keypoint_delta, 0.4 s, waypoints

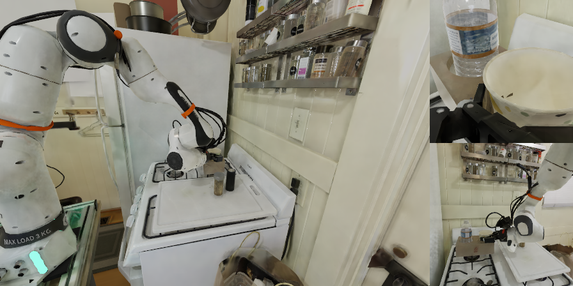R 7 351 843, 41 27 87, 90 3 -43, 87. Camera 470, 1 32 95, 100 -5 0

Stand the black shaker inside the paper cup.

R483485458498501501499500502
